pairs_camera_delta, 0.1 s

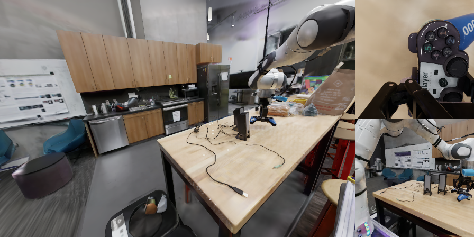R 617 11 819, 2 97 23, -46 21 -86, 58. Camera 364, -9 -95 -30

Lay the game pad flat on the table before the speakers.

position x=+3 y=-5 z=-10 rotation rx=-0.6 ry=+0.1 rz=-1.4 grip=-40
